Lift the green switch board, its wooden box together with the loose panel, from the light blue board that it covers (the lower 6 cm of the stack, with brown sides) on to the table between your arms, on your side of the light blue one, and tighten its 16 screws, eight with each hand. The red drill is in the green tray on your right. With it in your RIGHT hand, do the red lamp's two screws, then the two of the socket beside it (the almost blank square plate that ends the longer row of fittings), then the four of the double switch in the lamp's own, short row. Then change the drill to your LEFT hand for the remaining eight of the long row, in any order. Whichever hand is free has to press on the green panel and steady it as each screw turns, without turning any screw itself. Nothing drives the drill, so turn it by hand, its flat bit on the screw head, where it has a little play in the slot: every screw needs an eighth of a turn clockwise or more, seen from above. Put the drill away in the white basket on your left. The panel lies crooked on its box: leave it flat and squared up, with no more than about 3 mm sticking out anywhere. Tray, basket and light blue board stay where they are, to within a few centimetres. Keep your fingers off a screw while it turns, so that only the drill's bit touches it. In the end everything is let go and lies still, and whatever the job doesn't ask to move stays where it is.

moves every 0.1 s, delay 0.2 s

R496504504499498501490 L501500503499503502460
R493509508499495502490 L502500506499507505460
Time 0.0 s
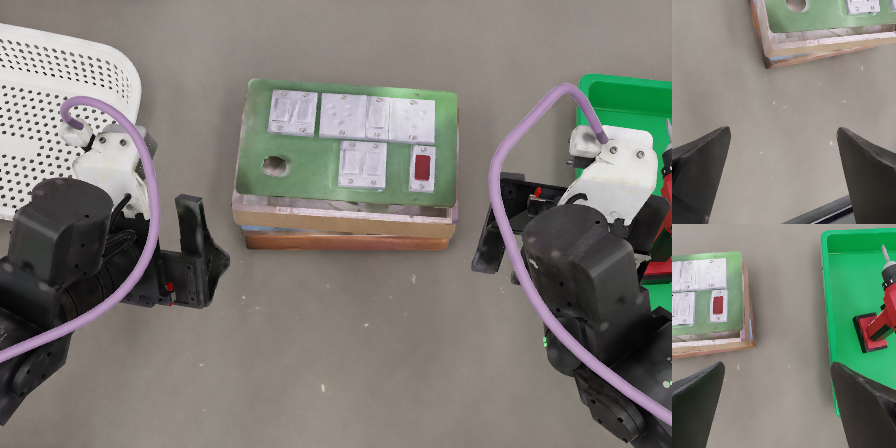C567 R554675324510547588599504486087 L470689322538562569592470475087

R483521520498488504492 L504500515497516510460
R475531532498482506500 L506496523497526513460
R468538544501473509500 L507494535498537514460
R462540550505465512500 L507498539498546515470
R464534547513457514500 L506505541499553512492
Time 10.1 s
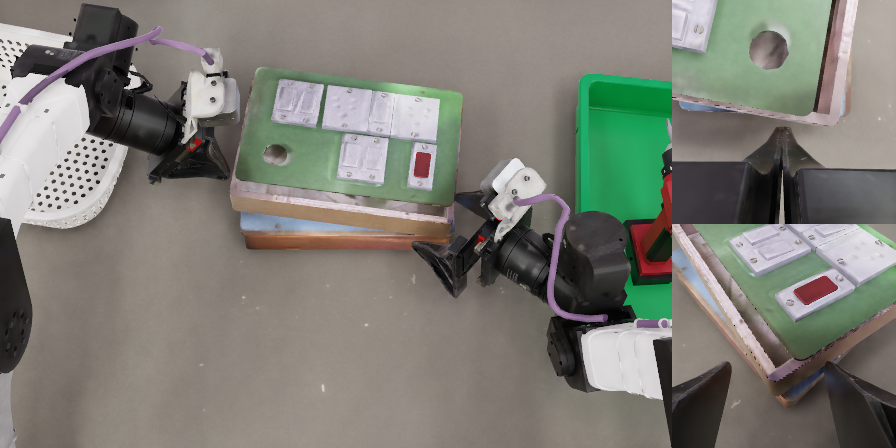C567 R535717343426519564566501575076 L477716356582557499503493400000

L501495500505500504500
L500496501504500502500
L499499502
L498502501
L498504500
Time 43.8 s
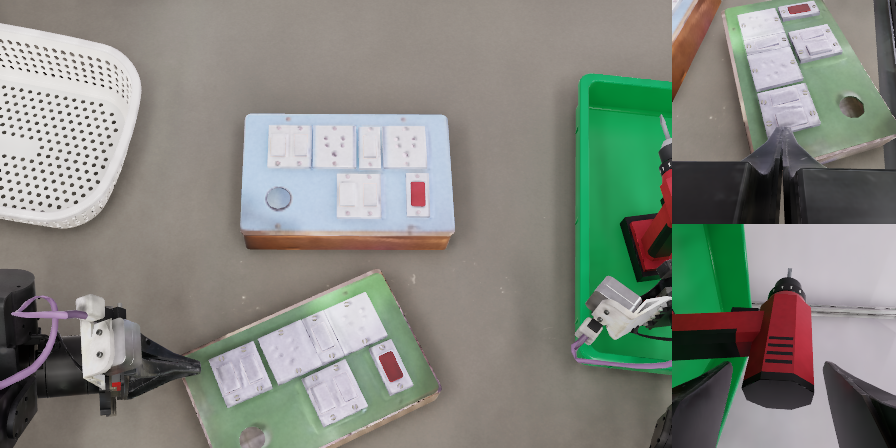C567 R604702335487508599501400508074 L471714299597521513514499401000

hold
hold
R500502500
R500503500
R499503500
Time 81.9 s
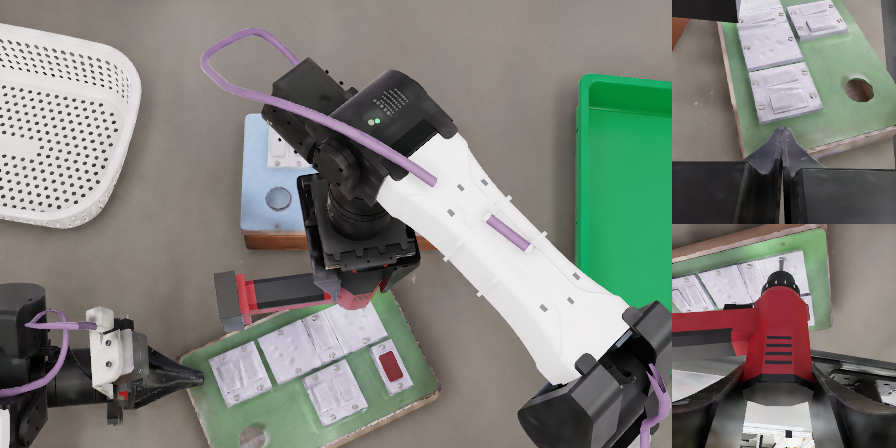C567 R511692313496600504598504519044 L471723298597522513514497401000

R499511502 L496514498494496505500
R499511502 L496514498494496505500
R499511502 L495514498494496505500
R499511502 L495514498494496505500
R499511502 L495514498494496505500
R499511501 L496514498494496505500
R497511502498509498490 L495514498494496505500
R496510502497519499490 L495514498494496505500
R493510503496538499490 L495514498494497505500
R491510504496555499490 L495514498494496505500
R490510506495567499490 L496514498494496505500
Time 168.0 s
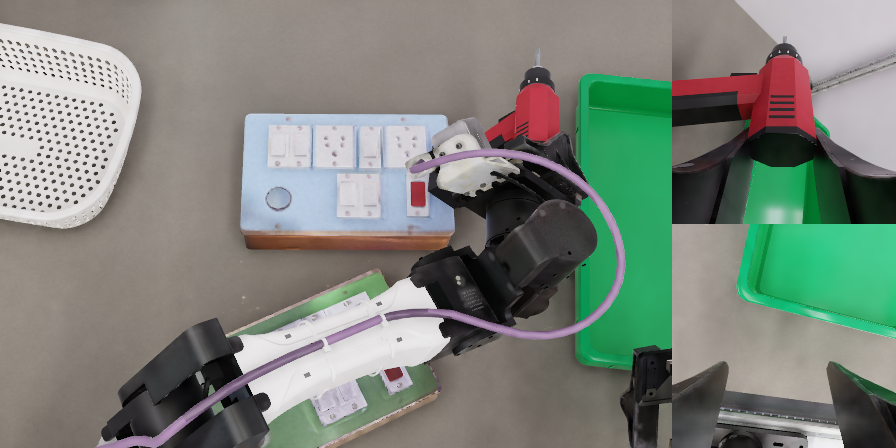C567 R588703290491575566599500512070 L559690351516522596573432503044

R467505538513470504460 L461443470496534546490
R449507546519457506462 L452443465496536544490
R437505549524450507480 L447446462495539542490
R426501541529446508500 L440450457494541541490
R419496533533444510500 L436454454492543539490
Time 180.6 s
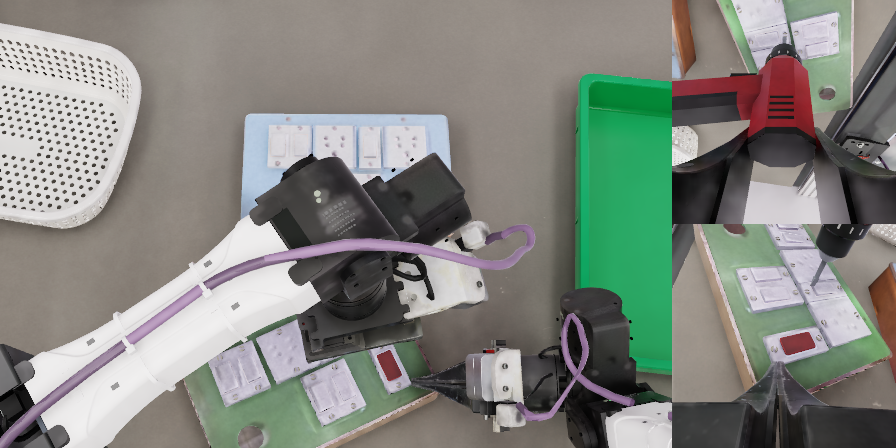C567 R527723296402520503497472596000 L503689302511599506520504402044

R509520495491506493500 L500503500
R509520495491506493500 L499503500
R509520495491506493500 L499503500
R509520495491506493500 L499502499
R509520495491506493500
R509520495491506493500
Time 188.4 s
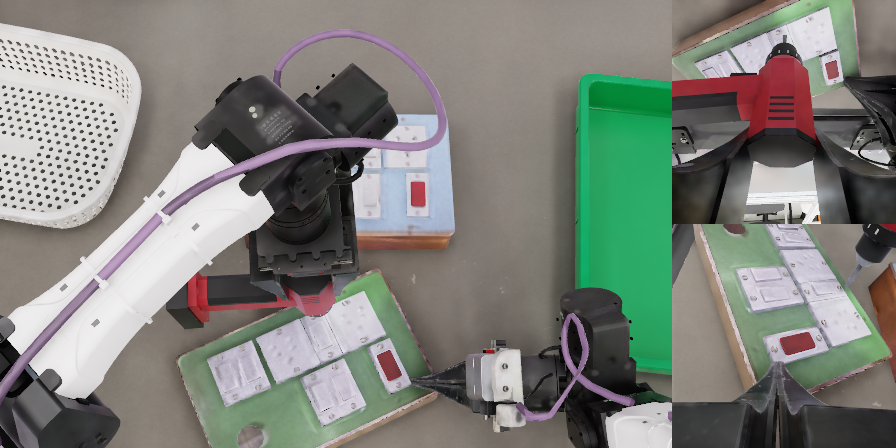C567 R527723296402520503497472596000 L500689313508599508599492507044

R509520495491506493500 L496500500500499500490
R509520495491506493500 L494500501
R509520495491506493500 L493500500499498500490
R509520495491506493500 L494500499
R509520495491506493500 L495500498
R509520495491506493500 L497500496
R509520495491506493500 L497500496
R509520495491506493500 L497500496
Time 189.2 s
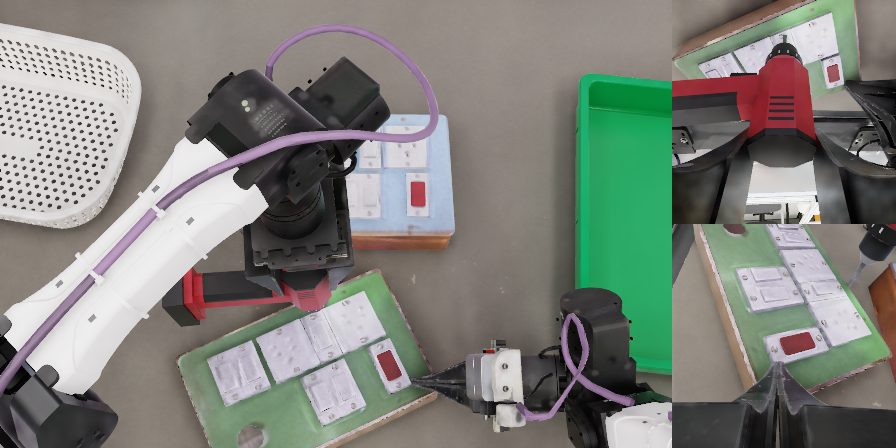C567 R527723296402520503497472596000 L499689314508599508599492509044

R509520495491506493500 L497500496
R509520495491506493500 L497500497
R509520495491506493500 L498499498
R509520495491506493500
R509520495491506493500
R509520495491506493500
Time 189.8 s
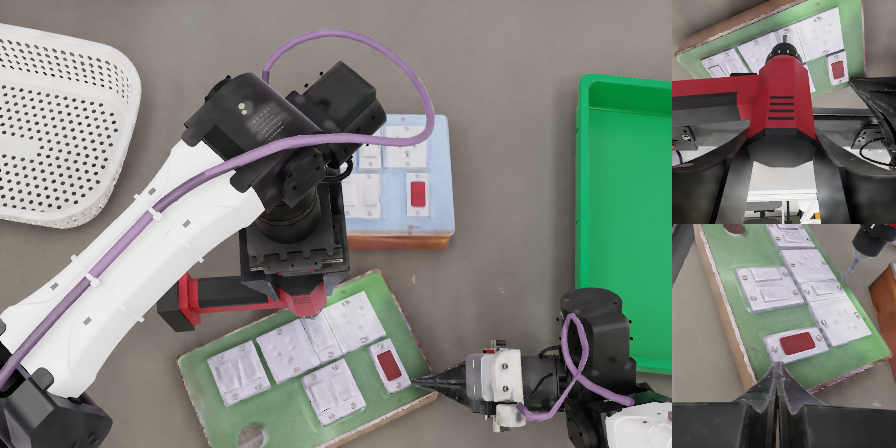C567 R527723296402520503497472596000 L498689313507600507599492509044

R509520495491506493500
R509520495491506493500
R509520495491506493500
R509520495491506493500
R509520495491506493500
R509520495491506493500
R509520495491506493500
R509520495491506493500
R509520495491506493500
R509520495491506493500 L500501501
R509520495491506493500
R509520495491506493500
R509520495491506493500
R509520495491506493500
R509520495491506493500
R509520495491506493500
R509520495491506493500
R509520495491506493500
R509520495491506493500
R509520495491506493500
R509520495491506493500
R509520495491506493500
R509520495491506493500
R509520495491506493500
R509520495491506493500
R509520495491506493500 L501501501
R509520495491506493500 L501501502
R509520495491506493500 L502501503500500499490
R509520495491506493500 L503501504
R509520495491506493500 L503501503
R509520495491506493500 L503501503
R509520495491506493500 L504501503
R509520495491506493500 L504501503
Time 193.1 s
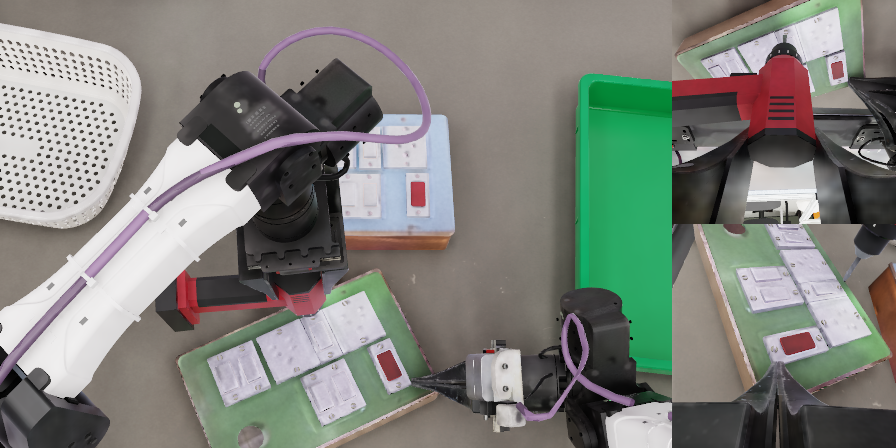C567 R527723296402520503497472596000 L498689313507599507599492509044

R509520495491506493500 L503501503
R509520495491506493500 L503500502
R509520495491506493500 L502499501
R509520495491506493500
R509520495491506493500
R509520495491506493500
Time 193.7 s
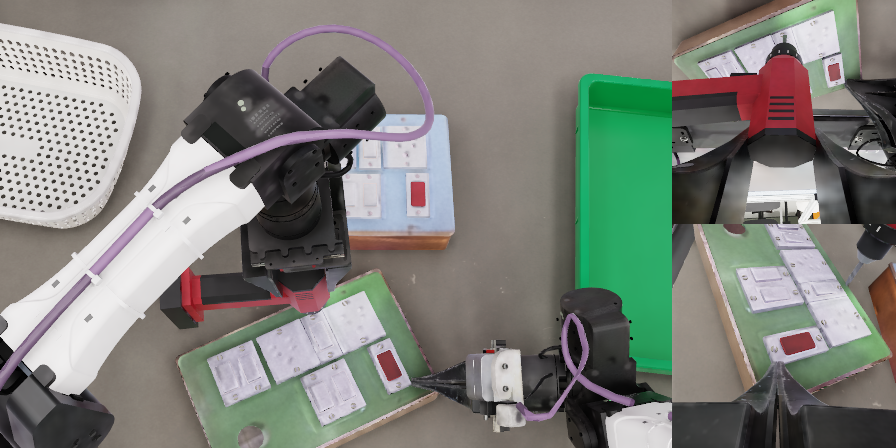C567 R527723296402520503497472596000 L499689314508599507599491509044

R509520495491506493500
R509520495491506493500
R509520495491506493500
R509520495491506493500
R509520495491506493500 L500503499
R509520495491506493500 L500506500499500502490
R509520495491506493500 L501508500
R509520495491506493500 L501511501498500503490
R509520495491506493500 L501511501498500503490
R509520495491506493500 L500511501498500503490
R509520495491506493500 L500511500498500503490
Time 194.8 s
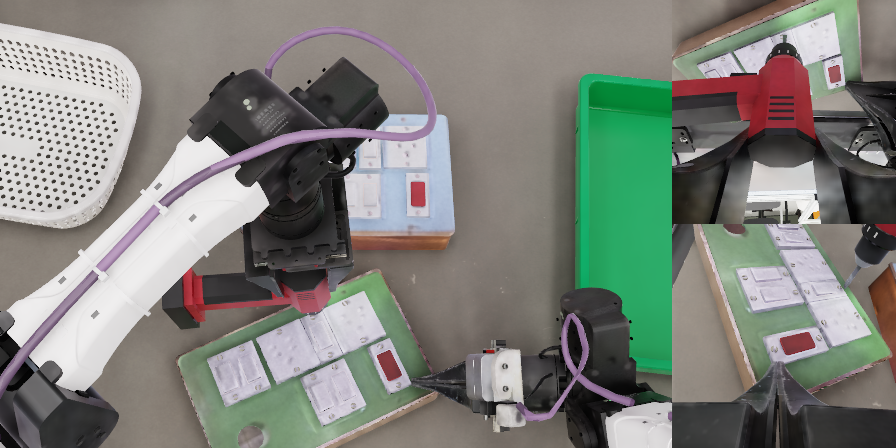C567 R527723296402520503497472596000 L499691314507600506599493509044

R509520495491506493500 L500513500497500503490
R509520495491506493500 L500513500497500503490
R509520495491506493500 L500513500497500503490
R509520495491506493500 L501513500497500503490
R509520495491506493500 L501513500498500503490
R509520495491506493500 L500513500498500503490
R509520495491506493500 L500512500498500503490
R509520495491506493500 L500512501498500503490
R509520495491506493500 L500512500498500503490
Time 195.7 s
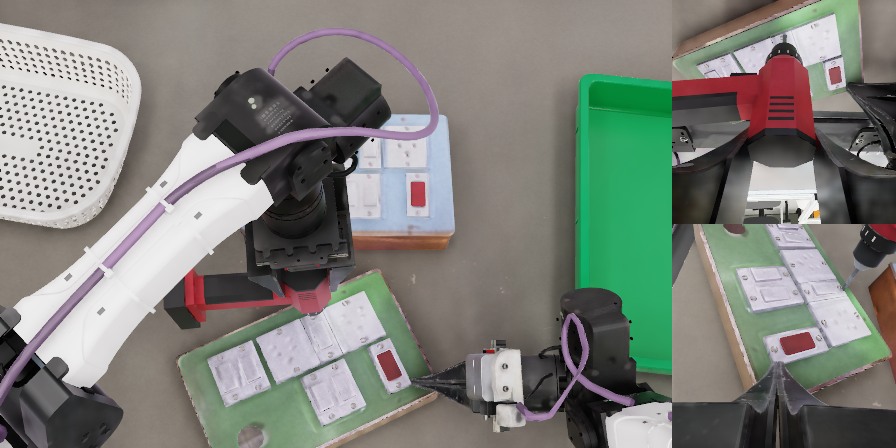C567 R527723296402520503497472596000 L499691314507600505599493509044

R509520495491506493500 L499503499500500501490
R509520495491506493500 L497494498502500499490
R509520495491506493500 L496493497
R509520495491506493500 L495491496
R509520495491506493500 L495491496
R509520495491506493500 L495492496
R509520495491506493500 L495491496
R509520495491506493500 L495491496
R509520495491506493500 L495491496
R509520495491506493500 L495492496
R509520495491506493500 L496492496
R509520495491506493500 L496492497
R509520495491506493500 L497492498
R509520495491506493500 L497492498
R509520495491506493500 L498494498
R509520495491506493500 L498497499
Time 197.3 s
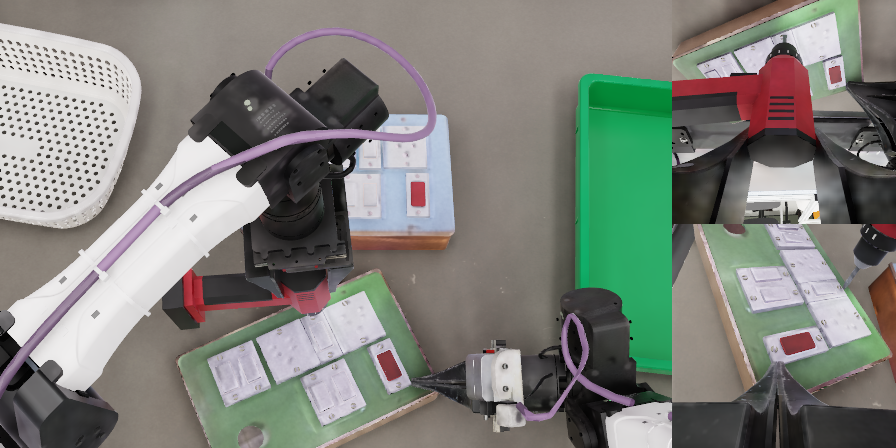C567 R527723296402520503497472596000 L499690314508599507599492509044

R509520495491506493500 L499500499
R509520495491506493500
R509520495491506493500 L500502500
R509520495491506493500
R509520495491506493500 L500502501
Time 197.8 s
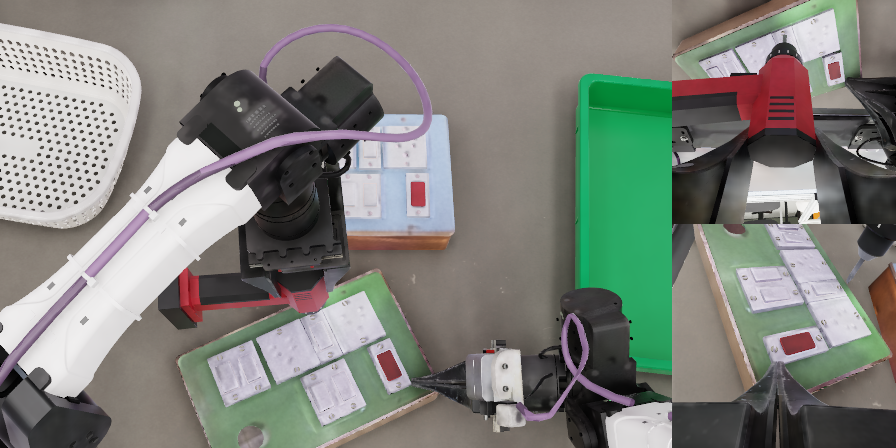C567 R527723296402520503497472596000 L498689313508599507599491509044

R509520495491506493500
R509520495491506493500
R509520495491506493500
R509520495491506493500
R509520495491506493500
R509520495491506493500
R509520495491506493500
R509520495491506493500
R509520495491506493500
R509520495491506493500
R509520495491506493500 L501504501
R509520495491506493500 L502507501499500501490
R509520495491506493500 L502509502
R509520495491506493500 L503510502498500502490
R509520495491506493500 L503512503498500502490
R509520495491506493500 L503514504497500502490
R509520495491506493500 L504515504497500502490
R509520495491506493500 L504516504497500503490
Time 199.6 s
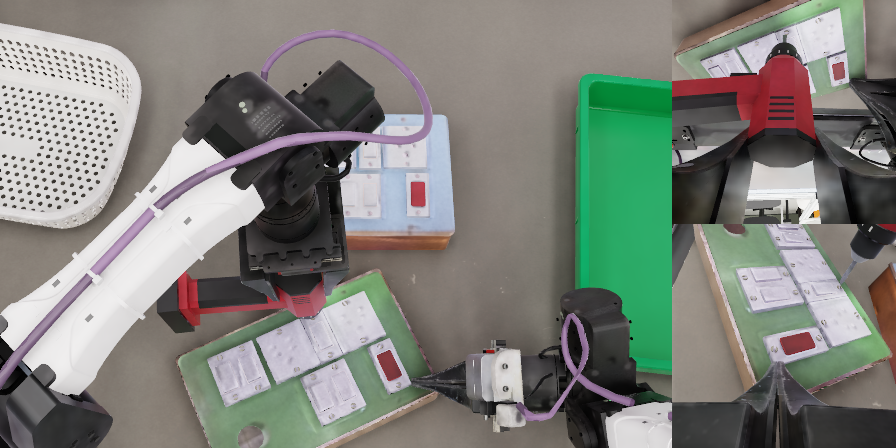C567 R527723296402520503497472596000 L498691313507600505599493509044

R509520495491506493500 L504516503497500503490
R509520495491506493500 L504515503497500503490
R509520495491506493500 L504515504497500503490
R509520495491506493500 L504515504497500502490
R509520495491506493500 L504515504497500502490
R509520495491506493500 L504515504497500502490
R509520495491506493500 L504515503497500502490
R509520495491506493500 L504515503497500502490
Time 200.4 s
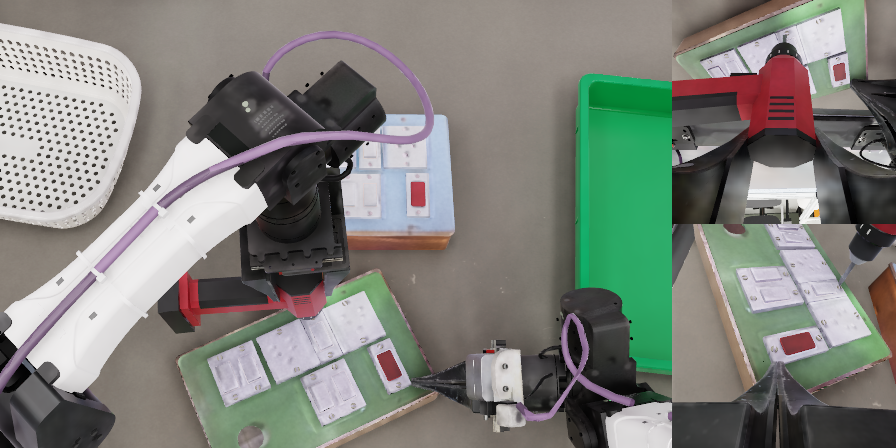C567 R527723296402520503497472596000 L498691313506600505599493509044

R509520495491506493500 L503506502499500501490
R509520495491506493500 L502497500501500499490
R509520495491506493500 L502495501502500498490
R509520495491506493500 L502494502502500498490
R509520495491506493500 L502494502502500498490
R509520495491506493500 L502494502502500498490
R509520495491506493500 L502494502502500498490
R509520495491506493500 L502494502502500498490
R509520495491506493500 L502494502502500498490
R509520495491506493500 L502494502502500498490
R509520495491506493500 L502494502502500498490
R509520495491506493500 L502494502502500498490
R509520495491506493500 L502494502502500498490
R509520495491506493500 L501495502
R509520495491506493500 L501497501
R509520495491506493500 L500498500
R509520495491506493500 L500498500
R509520495491506493500 L500498500
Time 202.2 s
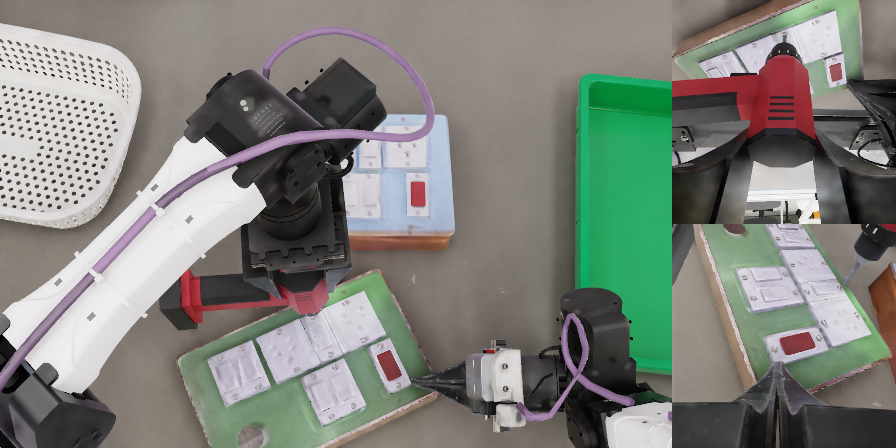C567 R527723296402520503497472596000 L499690314508599507599492509044

R509520495491506493500 L500498500
R509520495491506493500 L500498499
R509520495491506493500 L500498499
R509520495491506493500
R509520495491506493500
R509520495491506493500
R509520495491506493500
R509520495491506493500
R509520495491506493500
R509520495491506493500
R509520495491506493500
R509520495491506493500
R509520495491506493500
R509520495491506493500
R509520495491506493500
R509520495491506493500
R509520495491506493500 L500503501
R509520495491506493500 L500506501499500501490
R509520495491506493500 L501508501
R509520495491506493500 L501510501498500502490
R509520495491506493500 L501512501497500503490
R509520495491506493500 L501515501496500503490
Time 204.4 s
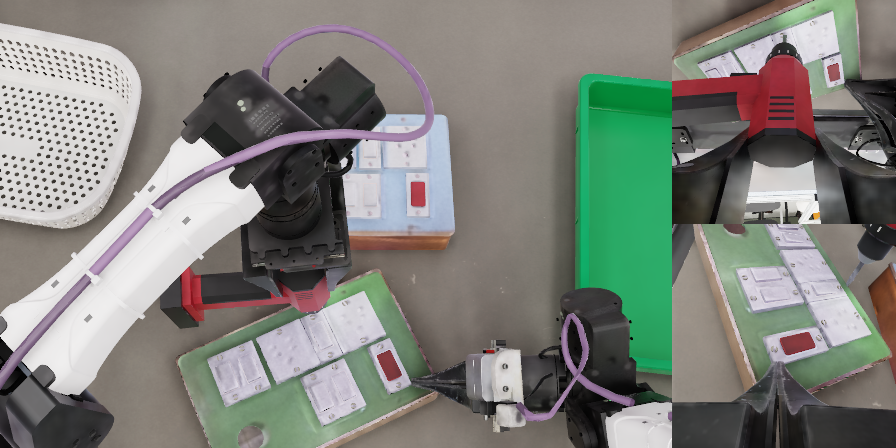C567 R527723296402520503497472596000 L499689314508599507599491509044

R509520495491506493500 L501517501496500504490
R509520495491506493500 L501519501495500504490
R509520495491506493500 L501519501495500505490
R509520495491506493500 L501519501495500504490
R509520495491506493500 L501519500495500505490
R509520495491506493500 L501518501496500504490
R509520495491506493500 L501518500496500504490
R509520495491506493500 L501518501496500504490
R509520495491506493500 L501517500496500504490
R509520495491506493500 L501514500496500503490
R509520495491506493500 L500511500497500503490
R509520495491506493500 L500511500497500503490
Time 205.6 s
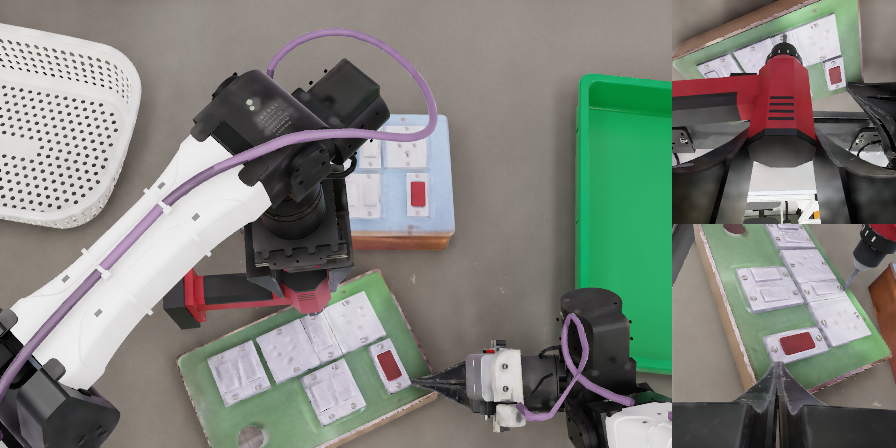C567 R527723296402520503497472596000 L499691314507600506599492509044

R509520495491506493500 L499501499500500501490
R509520495491506493500 L498492497502500499490
R509520495491506493500 L496490496
R509520495491506493500 L495489495
R509520495491506493500 L495489495
R509520495491506493500 L495489496
R509520495491506493500 L495489496
R509520495491506493500 L495489496
R509520495491506493500 L496489496502500498490
R509520495491506493500 L496489496502500498490
R509520495491506493500 L496490497502500498490
R509520495491506493500 L496490497
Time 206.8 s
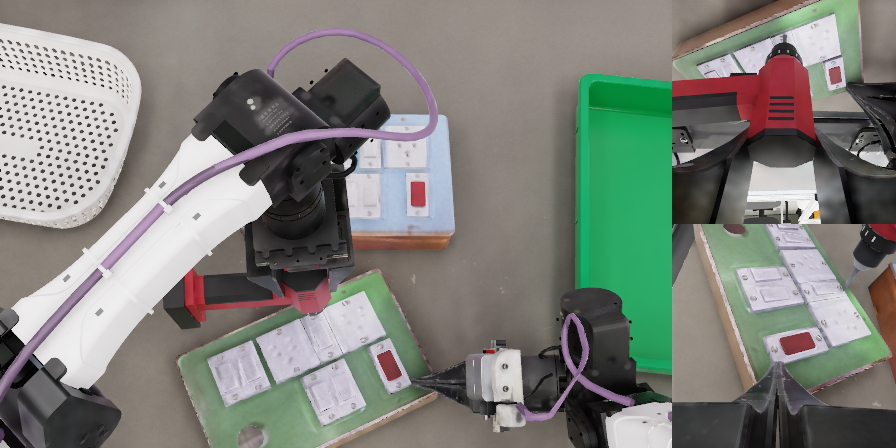C567 R527723296402520503497472596000 L499691314507600506599492509044

R509520495491506493500 L497490497
R509520495491506493500 L498493498
R509520495491506493500 L499496499
R509520495491506493500
R509520495491506493500 L501502500
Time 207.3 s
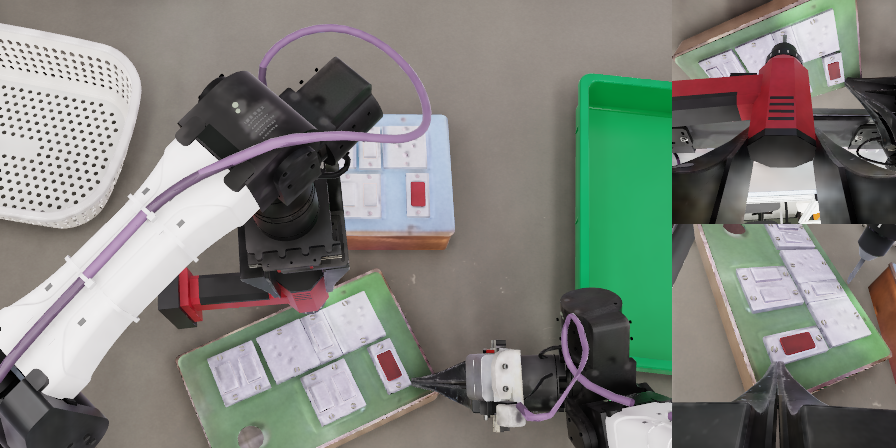C567 R527723296402520503497472596000 L498688313509599508599490509044

R509520495491506493500 L501502500
R509520495491506493500 L501502501
R509520495491506493500 L501502501
R509520495491506493500 L501502501
R509520495491506493500 L501502501
R509520495491506493500 L501502501
R509520495491506493500 L501502501
R509520495491506493500 L501502501
R509520495491506493500 L501502501
R509520495491506493500 L501502501
R509520495491506493500 L501502501
R509520495491506493500
R509520495491506493500
R509520495491506493500
R509520495491506493500
R509520495491506493500
R509520495491506493500 L501504501
R509520495491506493500 L501507501499500501490
R509520495491506493500 L501509501498500502490
R509520495491506493500 L501512501497500503490
R509520495491506493500 L501510501498500502490
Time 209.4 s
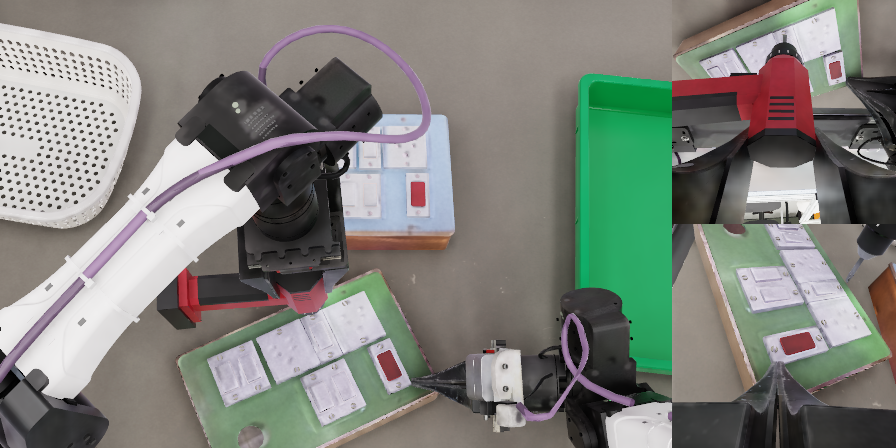C567 R527723296402520503497472596000 L498689313508599507599491509044

R509520495491506493500 L501509501498500502490
R509520495491506493500 L501509501
R509520495491506493500 L501510501498499502490
R509520495491506493500 L501513501497499503490
R509520495491506493500 L502515501496500503490
R509520495491506493500 L502516501496500503490
R509520495491506493500 L502515501497500503490
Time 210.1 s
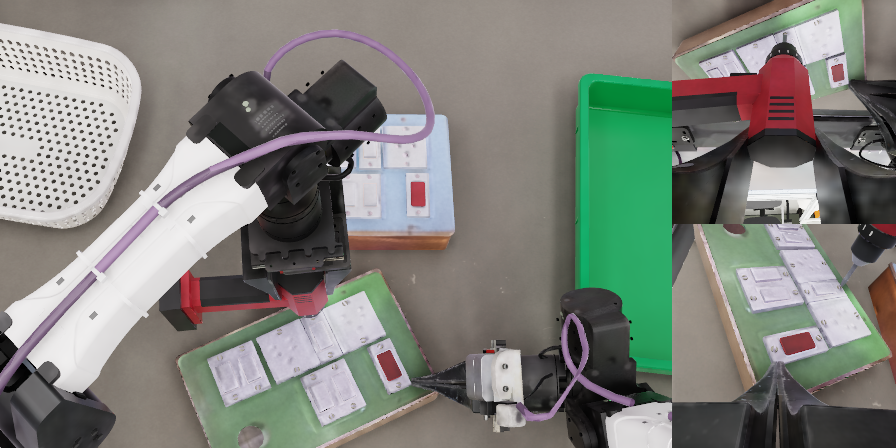C567 R527723296402520503497472596000 L499691314507600506599493509044

R509520495491506493500 L501515501497500503490
R509520495491506493500 L501515501497499503490
R509520495491506493500 L501516501497499503490
R509520495491506493500 L501515501497499503490
R509520495491506493500 L501515501497499503490
R509520495491506493500 L501515501497499503490
R509520495491506493500 L501515501497499503490
R509520495491506493500 L501515501498510503490
R509520495491506493500 L500515501499521503490
R509520495491506493500 L499515501500544504490
R509520495491506493500 L499515501502562505490
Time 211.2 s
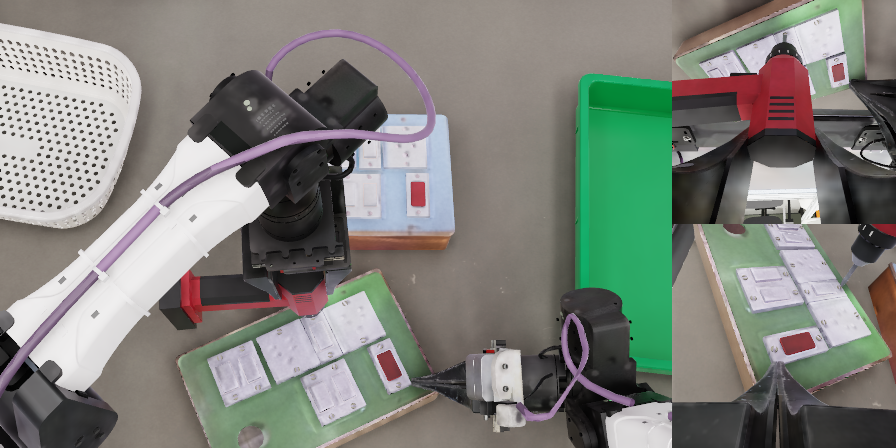C567 R527723296402520503497472596000 L499691314507600505600493506044

R509520495491506493500 L499515501504576506490
R509520495491506493500 L500515501505583506490
R509520495491506493500 L501515503504586507490
R509520495491506493500 L501515504504587508490
R509520495491506493500 L502515505503583508490
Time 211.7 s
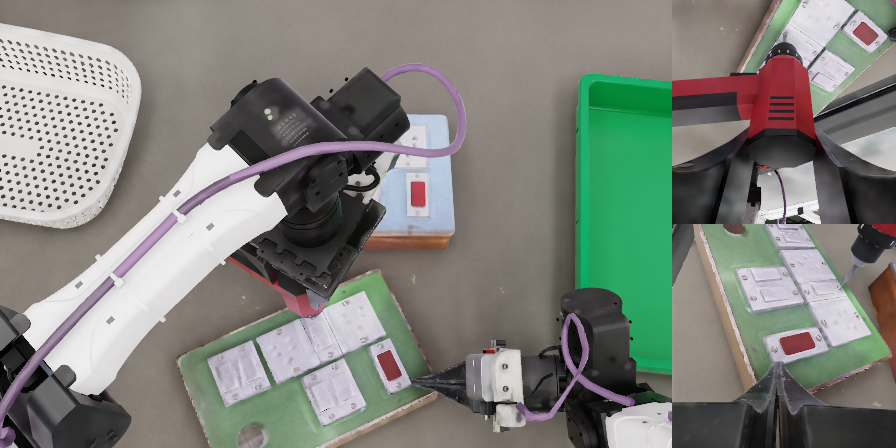C567 R527723296402520503497472596000 L498691313509599506572497431044

R509520495491506493500 L503515505502578508490
R509520495491506493500 L499501502504555504490
R509520495491506493500 L496487500506535500490
R509520495491506493500 L493479498507518497490
R509520495491506493500 L491471496507509494490
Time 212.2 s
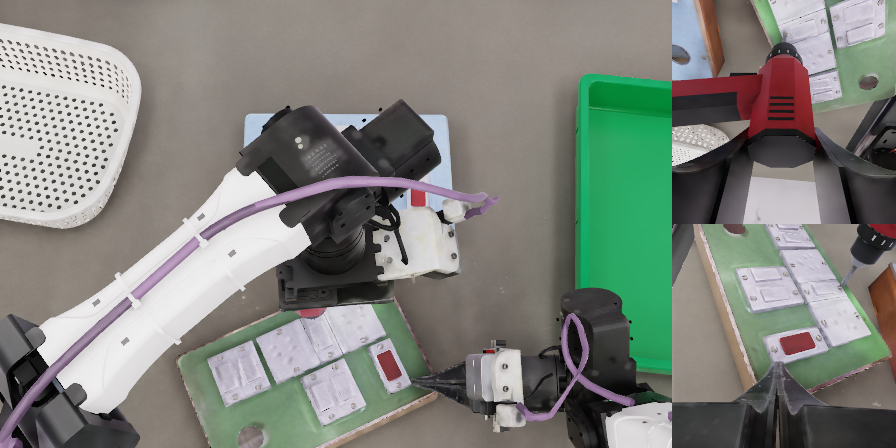C567 R527723296402520503497472596000 L498691314508600504504504400044

R509520495491506493500 L490472494506497494490
R509520495491506493500 L488472493505487493490
R509520495491506493500 L484475491502466493490
R509520495491506493500 L481481489499448493490
R509520495491506493500 L480483488497432493490
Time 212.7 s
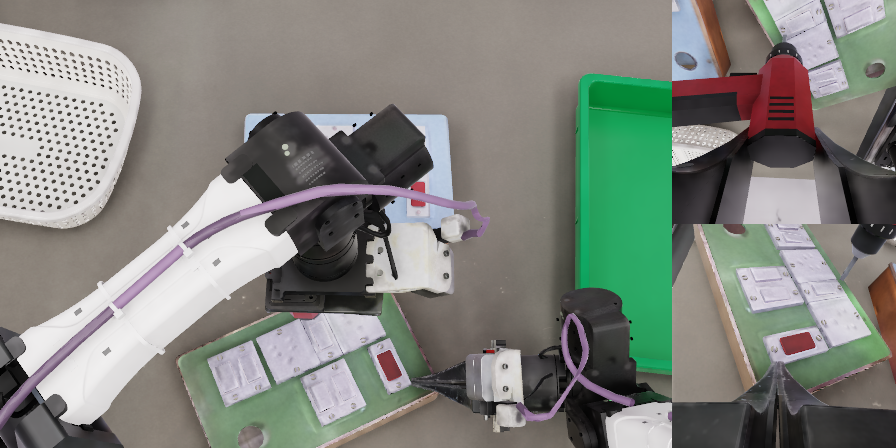C567 R527723296402520503497472596000 L496689312510599504501504400044

R509520495491506493500 L479483488497422493490
R509520495491506493500 L484481490497417492490
R509520495491506493500 L488481490498415492490
R509520495491506493500 L491482493498417493490
R509520495491506493500 L494485496498419494490
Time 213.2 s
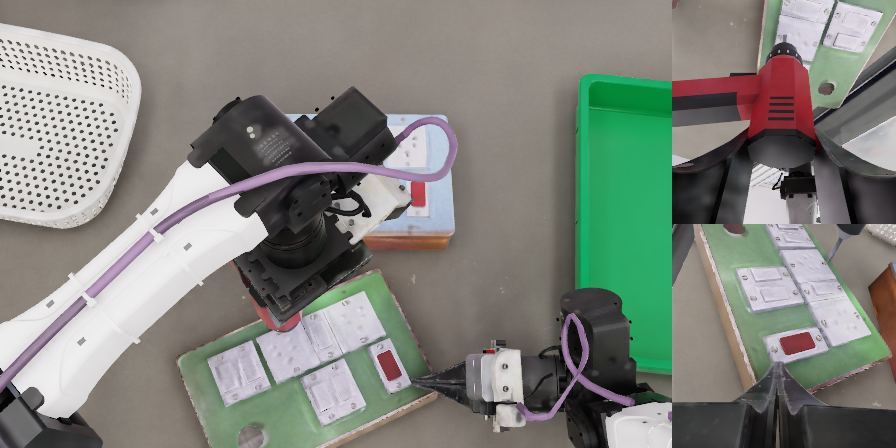C567 R527723296402520503497472596000 L491689309507600504574497433044

R509520495491506493500 L498491501499435497490
R509520495491506493500 L501498504499449499490
R509520495491506493500 L502500505500468500490
R509520495491506493500 L501503504500480501490
R509520495491506493500 L499502504500488501490
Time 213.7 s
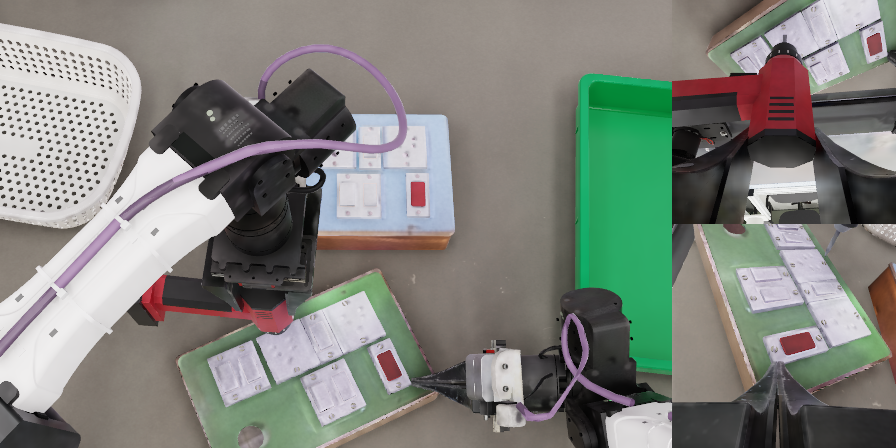C567 R527723296402520503497472596000 L490689309505600503600495495044

R509520495491506493500 L497502503500492501490
R509520495491506493500 L496500503501495501490
R509520495491506493500 L496498502501496501490
R509520495491506493500 L495498501501496501490
R509520495491506493500 L495498501501496501490
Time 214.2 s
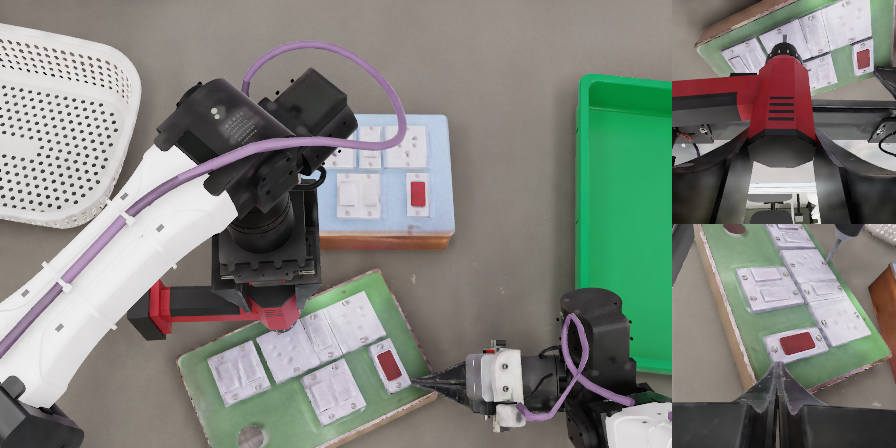C567 R527723296402520503497472596000 L492690310505600503600495505044

R509520495491506493500 L496498501501497501490
R509520495491506493500 L496498500
R509520495491506493500 L497497499
R509520495491506493500 L498497499
R509520495491506493500 L499497499
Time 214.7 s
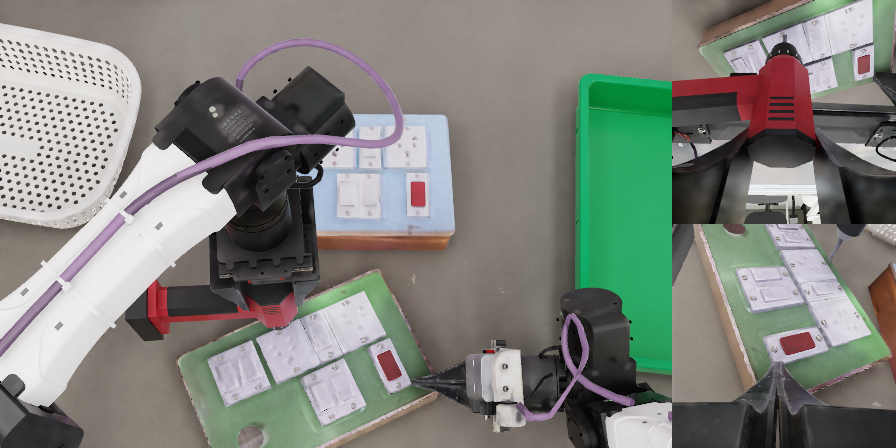C567 R527723296402520503497472596000 L491690310504600504600496508044

R509520495491506493500 L499496499
R509520495491506493500 L499497499
R509520495491506493500 L499496499
R509520495491506493500 L499497499
R509520495491506493500 L499497499
R509520495491506493500 L499497499
R509520495491506493500 L499497499
R509520495491506493500 L499497499
R509520495491506493500 L499498499
R509520495491506493500
R509520495491506493500
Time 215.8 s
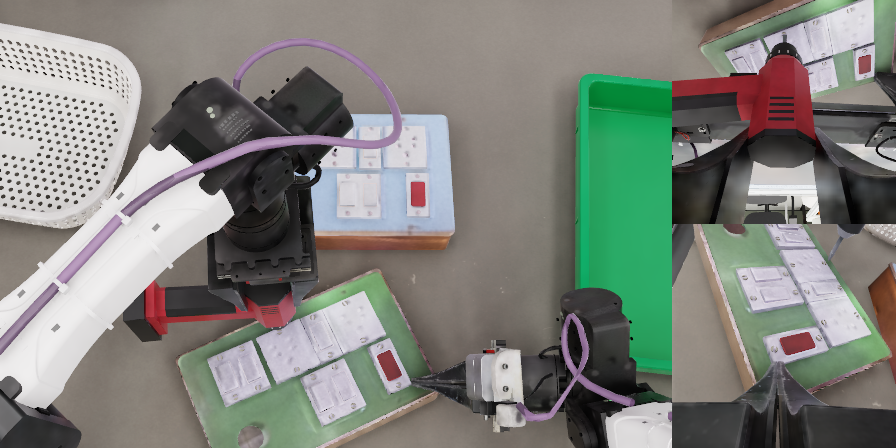C567 R527723296402520503497472596000 L491689310504600504600496509044

R509520495491506493500
R509520495491506493500
R509520495491506493500 L501503501
R509520495491506493500 L502506501498500501490
R509520495491506493500 L502508501
R509520495491506493500 L502511502497500502490
R509520495491506493500 L503513502497500503490
R509520495491506493500 L503516502496500503490
R509520495491506493500 L504518502495500504490
R509520495491506493500 L504521503495500504490
R509520495491506493500 L504520503495500504490
R509520495491506493500 L504518502495500504490
R509520495491506493500 L503515502496500503490
R509520495491506493500 L503515502496500503490
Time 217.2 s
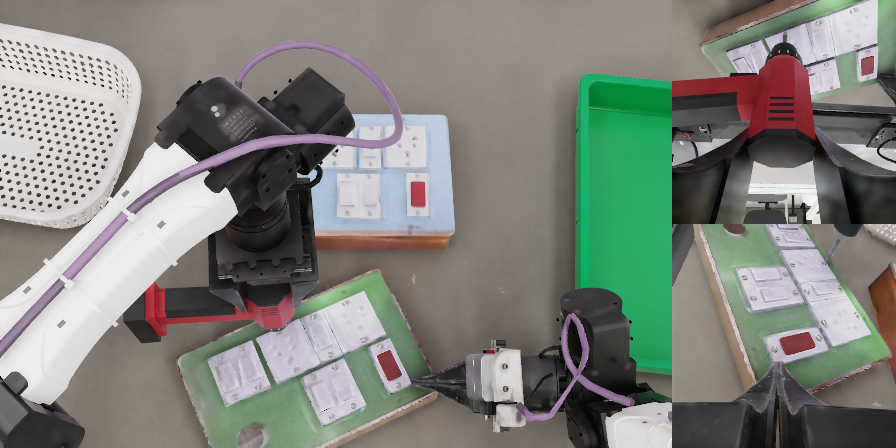C567 R527723296402520503497472596000 L491691310503600503600497509044

R509520495491506493500 L503515502496500503490
R509520495491506493500 L503515502496500503490
R509520495491506493500 L503515502496500503490
R509520495491506493500 L503514502496500503490
R509520495491506493500 L503514501497500503490
R509520495491506493500 L502514501497500502490
R509520495491506493500 L502514501497500502490
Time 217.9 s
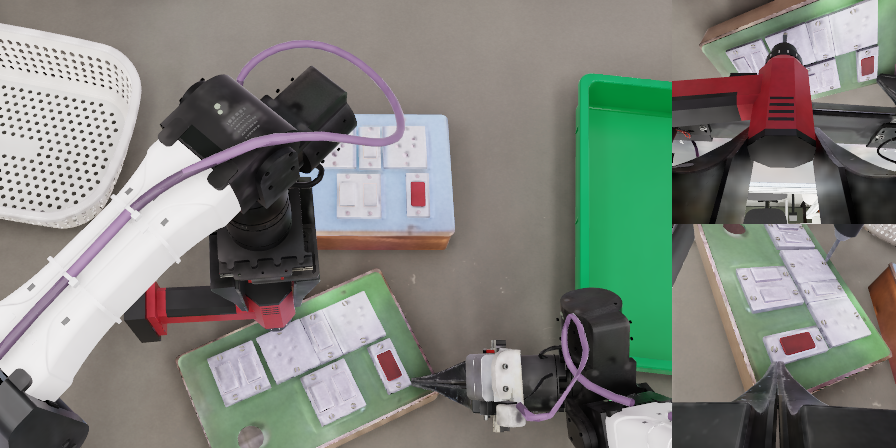C567 R527723296402520503497472596000 L491691311502600502600498509044

R509520495491506493500 L502514501497500502490
R509520495491506493500 L502514501497511502490
R509520495491506493500 L501514501498522502490
R509520495491506493500 L501514501499545502490
R509520495491506493500 L501514501499563502490
R509520495491506493500 L500514502500577503490
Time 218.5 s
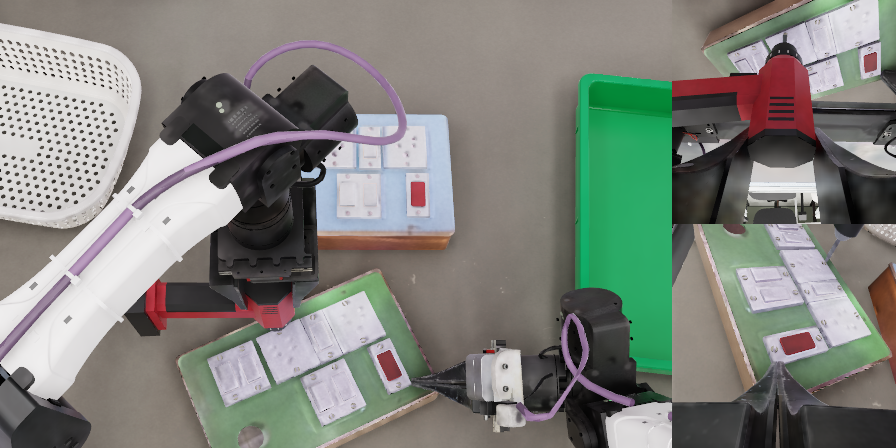C567 R527723296402520503497472596000 L490691311503600502600497496044

R509520495491506493500 L501514502501585504490
R509520495491506493500 L502514503501588504490
R509520495491506493500 L502514504500590504490
R509520495491506493500 L503514505499585505490
R509520495491506493500 L503514505498581505490
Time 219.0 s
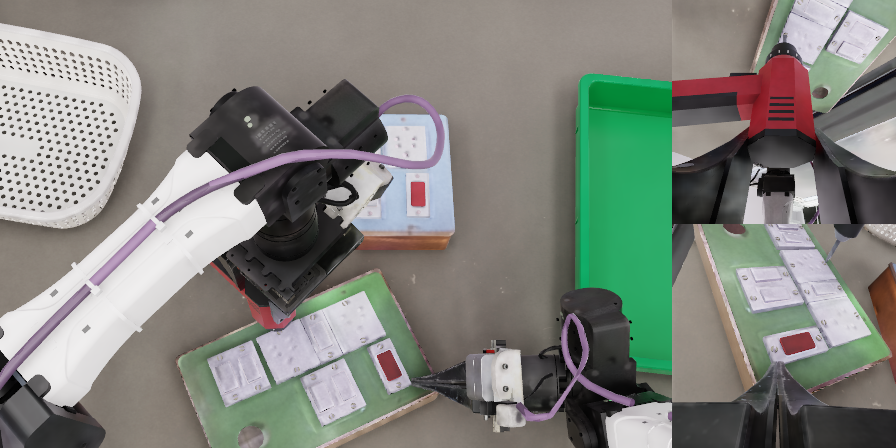C567 R527723296402520503497472596000 L490691310504600502558499419044

R509520495491506493500 L500500502502558502490
R509520495491506493500 L496486498505537498490
R509520495491506493500 L493478495507519495490
R509520495491506493500 L492470494508511493490
R509520495491506493500 L496470489508502493490
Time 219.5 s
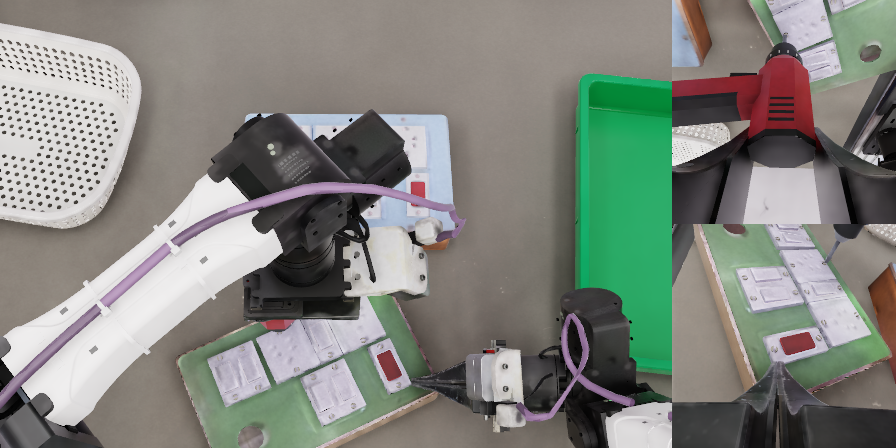C567 R527723296402520503497472596000 L489691311503600501498501400044

R509520495491506493500 L500472485507496493490
R509520495491506493500 L510481476504488494490
R509520495491506493500 L518490468502481496490
R509520495491506493500 L520498473500481498490
R509520495491506493500 L518504480500483499490
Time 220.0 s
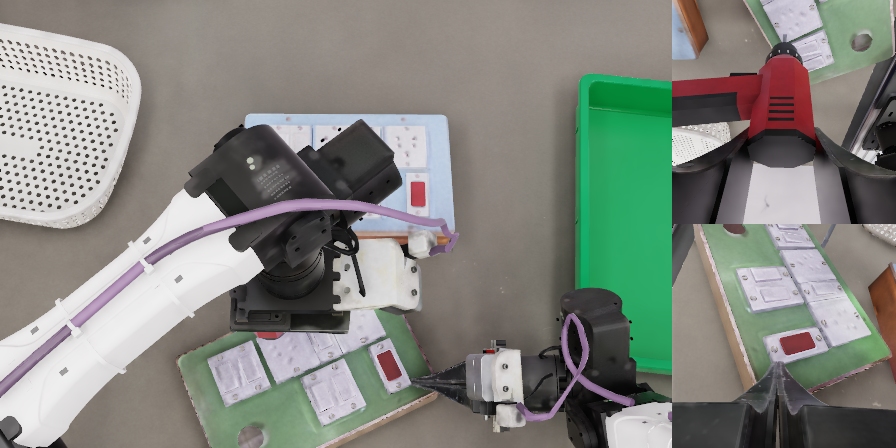C567 R527723296402520503497472596000 L489687306505600502500502400044

R509520495491506493500 L512507492500488500490
R509520495491506493500 L510508499500492500490
R509520495491506493500 L507504501501496500490
R509520495491506493500 L506499501502498498490
R509520495491506493500 L505495501503499497490
